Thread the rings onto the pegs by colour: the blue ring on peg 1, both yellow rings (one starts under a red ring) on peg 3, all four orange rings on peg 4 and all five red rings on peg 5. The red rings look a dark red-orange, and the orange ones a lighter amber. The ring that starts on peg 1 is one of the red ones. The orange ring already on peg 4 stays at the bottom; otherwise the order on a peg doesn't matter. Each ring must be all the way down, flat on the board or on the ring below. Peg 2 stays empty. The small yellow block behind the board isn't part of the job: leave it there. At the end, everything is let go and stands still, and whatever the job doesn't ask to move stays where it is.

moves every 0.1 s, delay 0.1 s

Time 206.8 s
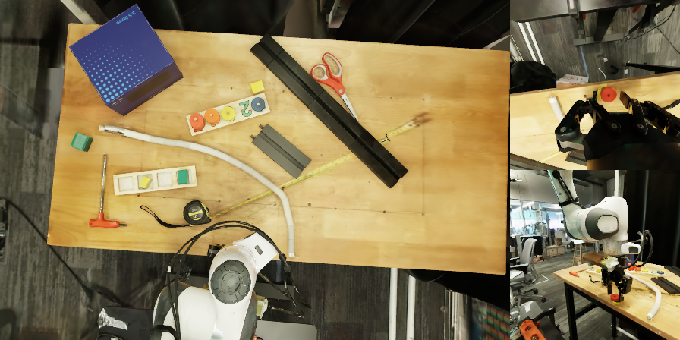C586 R485754220500600500402500522054e470603143

R500499499500500500460
R500499499500500500460
R500499499500500500460
R500500499500500500464
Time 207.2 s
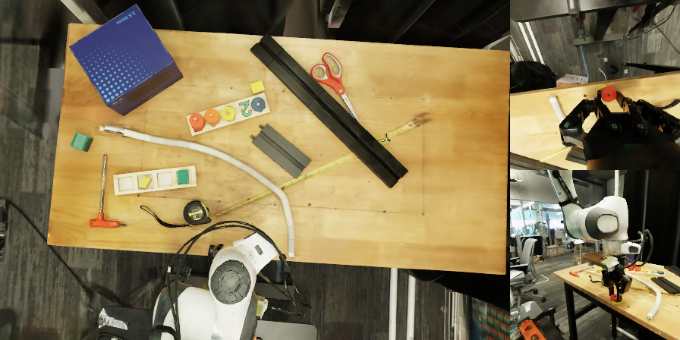C586 R485753220500600500402500522036e470603143

R500500499500500500464
R500500500500500500464
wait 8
R500496500
R500492499
R500484499
R499478498
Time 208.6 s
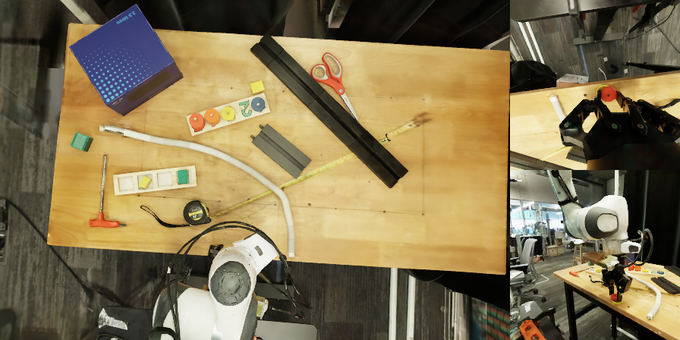C586 R485752220500600501402500522036e470602142

R495475509498506500490
R490474521498512500490
R489478525498514500490
R485483534498516500490
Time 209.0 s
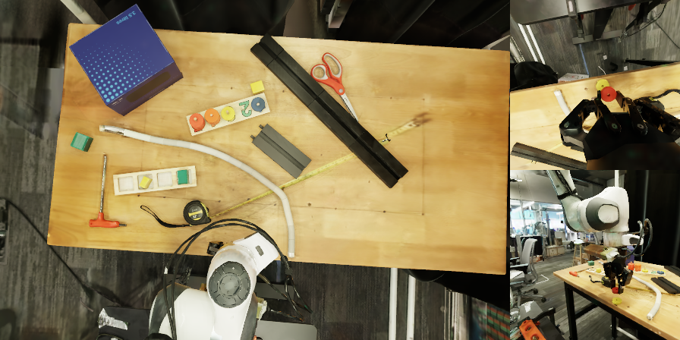C586 R485747222500600502403500525036e469601138

R483487539497517500490
R482489543497518500490
R481493548496518500490
R482496550496518500490
